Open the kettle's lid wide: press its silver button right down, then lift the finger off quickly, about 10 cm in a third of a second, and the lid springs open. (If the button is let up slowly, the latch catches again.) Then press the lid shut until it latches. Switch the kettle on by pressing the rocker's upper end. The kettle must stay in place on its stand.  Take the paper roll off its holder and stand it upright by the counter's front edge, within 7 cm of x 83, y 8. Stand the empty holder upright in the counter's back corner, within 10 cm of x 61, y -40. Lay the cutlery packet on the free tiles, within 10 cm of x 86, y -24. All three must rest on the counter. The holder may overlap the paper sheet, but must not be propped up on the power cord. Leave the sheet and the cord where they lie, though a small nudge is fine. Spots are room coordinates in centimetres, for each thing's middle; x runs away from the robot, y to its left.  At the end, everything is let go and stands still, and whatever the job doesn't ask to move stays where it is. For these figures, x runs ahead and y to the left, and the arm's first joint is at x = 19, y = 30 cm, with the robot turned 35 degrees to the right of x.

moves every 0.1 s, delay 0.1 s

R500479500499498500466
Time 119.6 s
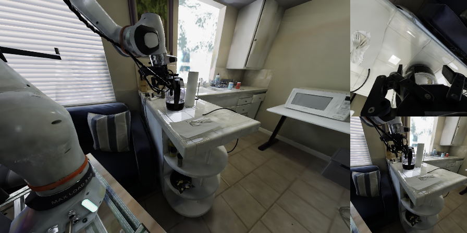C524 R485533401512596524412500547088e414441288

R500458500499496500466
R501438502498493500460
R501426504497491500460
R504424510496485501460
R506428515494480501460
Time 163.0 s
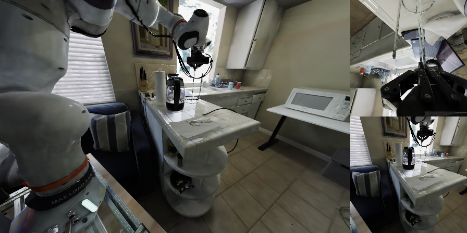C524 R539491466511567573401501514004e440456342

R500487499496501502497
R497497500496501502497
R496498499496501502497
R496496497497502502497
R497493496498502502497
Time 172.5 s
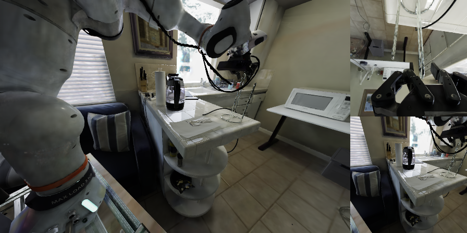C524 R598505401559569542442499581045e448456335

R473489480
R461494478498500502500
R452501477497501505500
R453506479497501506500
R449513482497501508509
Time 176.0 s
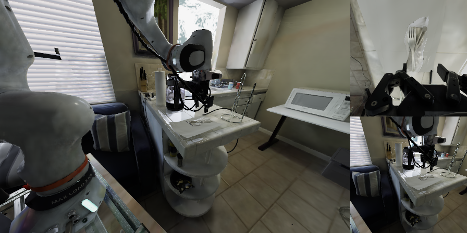C524 R539549384517597518451493587071e436443309

R507503496497501500500
R507502495
R506502495
R506502495
R504502496
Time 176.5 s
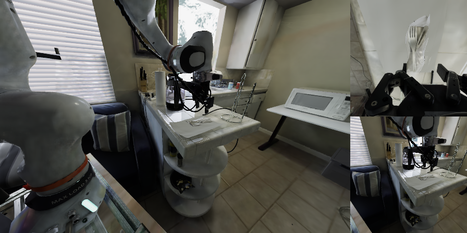C524 R540549383518597517451494587071e436443311

R502501498
hold
hold
hold
hold
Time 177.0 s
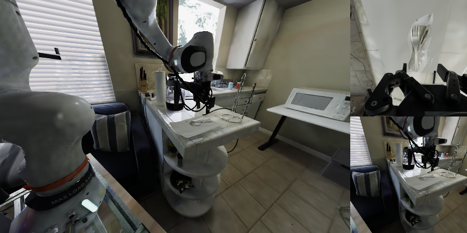C524 R541550383517597515451495587071e436444313

hold
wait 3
R498515499
R497530499
R498532498
R501539497
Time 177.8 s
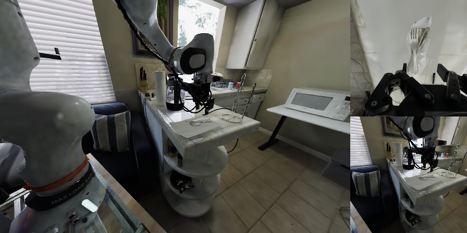C524 R539554383515598516451493587071e436444316

R504542498499500497500
R505536498499500497500
R506529496499500496500
R507518496499500496460
R506510497500501497460
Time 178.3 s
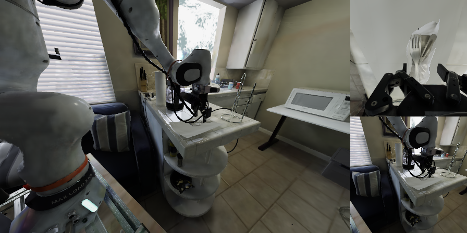C524 R539565383515598514451495587068e436446324

R505505498501501498460
R504503498501501498460
R504503498501500498460
R504503499501500497464
R503503498501500498474
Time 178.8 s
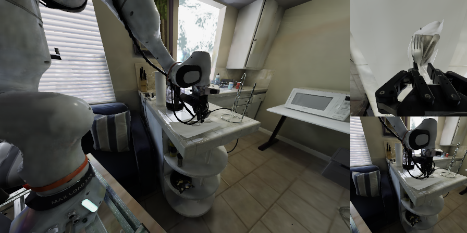C524 R540565383516598515451495587017e436447325

R501503498501500499484
R499502498500500499491
R499502498500500500491
R498502498500500500491
R498502498
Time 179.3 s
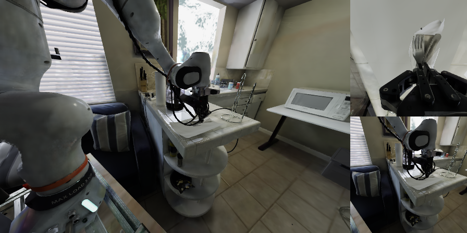C524 R540566383518597515451495587010e437447325

R498502498
R498502498
R498502498
R498485498
R498469498
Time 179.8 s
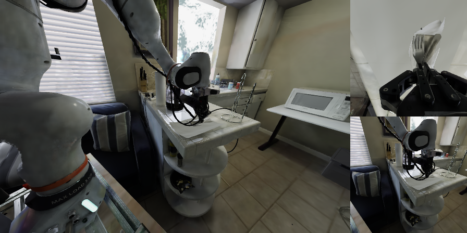C524 R540565382518597516451495587010e437446323

R498453499
R496441501
R495450503502501502491
R496464503502502502491
R497479501500502502491
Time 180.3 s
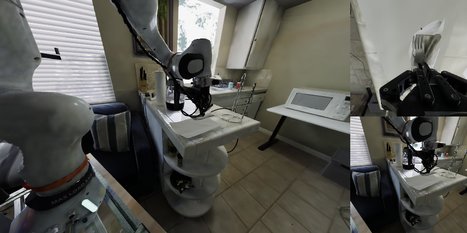C524 R540553382519597517450495586010e436444314

R499488501499502502491
R499492501498502501491
R500492502498502501491
R501492502
R502492502
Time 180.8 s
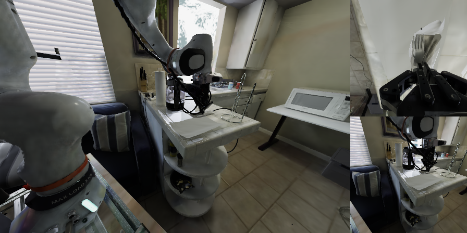C524 R539551382517597516451495587010e436443311

R503494500
R502497499
hold
hold
hold
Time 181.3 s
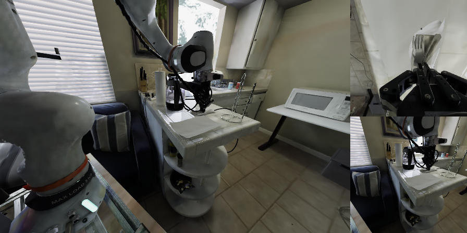C524 R540549382518597515451495587010e436443312

hold
R502501515500495500491
R505501530500490500491
R508502544500485501491
R510504537499488500491
R515507538498487499491
R518510539498486499491
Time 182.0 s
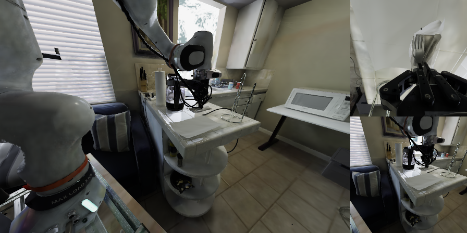C524 R539548394514597519441493580010e436445320

R519509544499483500491
R518509534499487500491
R519510536499487500491
R519511539499485500491
R519511544500483500491
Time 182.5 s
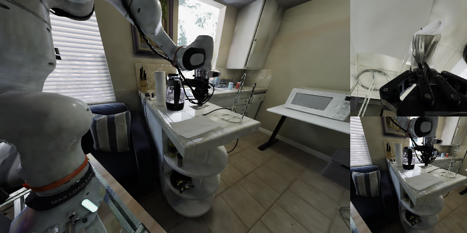C524 R542547407511597520428494569010e438451332

R520512548500482500491
R521515551501481501491
R521516548501482501491
R523518548501482501491
R524519549501483501491
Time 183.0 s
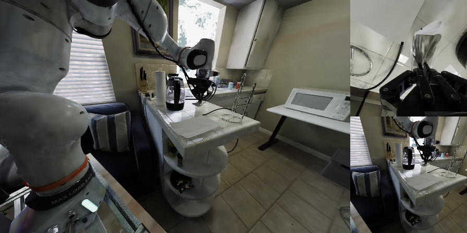C524 R545547423506597522415494552010e444458342

R525520552502483501491
R522519540502487501491
R523522541502486501491
R523523543502484501491
R524523546503483501491
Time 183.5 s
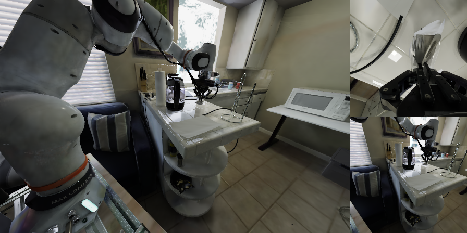C524 R550549437503597522407494536010e452470351

R524529544503484501491
R523534538503486502491
R521536532503488502491
R517531523503491502491
R514530516503494502491
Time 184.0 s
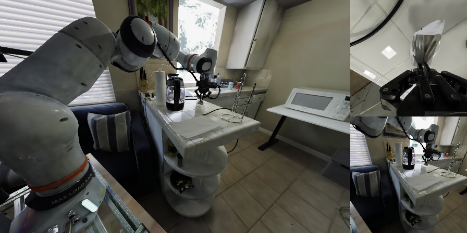C524 R554554449500598522403495522010e461483356

R511528512503496503491
R508527509503497503491
R507527507503498504491
R507526506503499504491
R506526505503499504491
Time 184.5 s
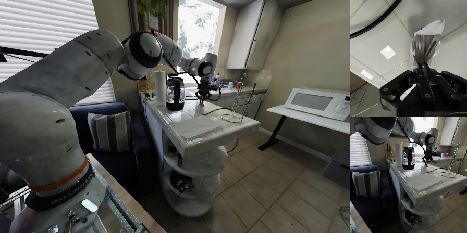C524 R556559451499598521402495520010e465490357

R506526505503499504491
R506525505504499504491
R505522505504500504491
R505519504504500503491
R505517504504500503491
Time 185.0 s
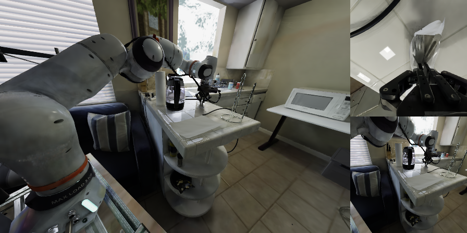C524 R556562451499598520402495519010e466493358

R505516504504500503491
R505516504504500503491
R505515503503499502491
R505511502
R504505502
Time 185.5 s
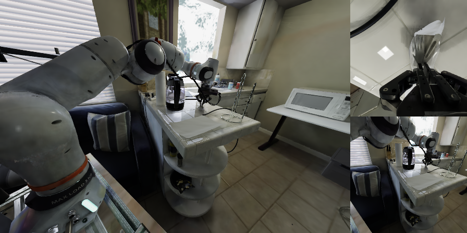C524 R557565451496597523402491519010e468494358

R502501503
R500500502
hold
hold
hold
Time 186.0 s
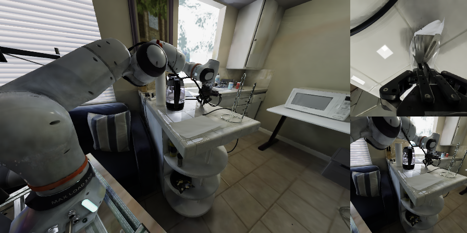C524 R557565452496597524402491518010e469496358

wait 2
R499500499500501500539
R499500499500501500539
R499500498500501500539
R499501498500501501529
R498500498499500501519
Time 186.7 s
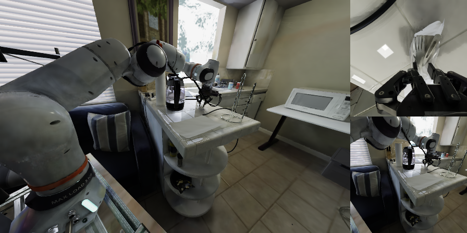C524 R558566452496597524402492518039e468496358

R498499498500500501510
R499498498
R499498498
R499498498
R499498498
R499498498
R498498499
R498499499
R498482496501500500511
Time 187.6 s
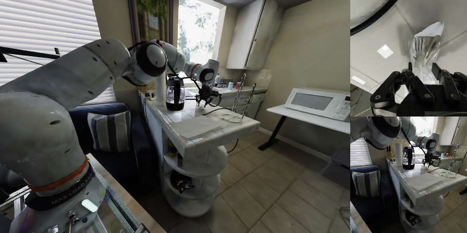C524 R558566452496597524402492519049e468494357

R497465494502500500511
R496451489503500500523
R494444485504500500514
R492443480503500500527
R490445476503499500517
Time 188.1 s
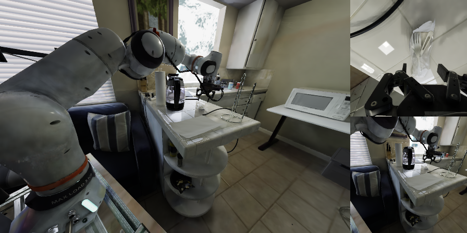C524 R558549450497596529402491520074e466486354

R490464481501499500514
R492482486500499500506
R494498491
R497506495497499499500
R499507497497499499500
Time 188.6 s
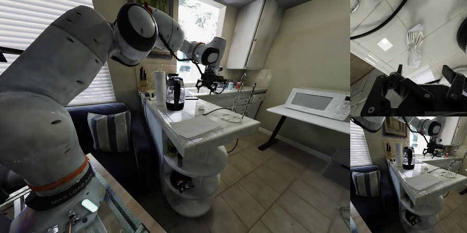C524 R556539445496595532402489519088e463477350

R501505498498499498500
R503502498498500497500
R504500498498500497500
R504499500
R503499501
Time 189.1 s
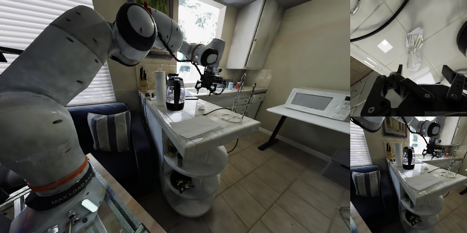C524 R555541444497595530402491518088e462476351

R502499501
R502499501
hold
hold
hold
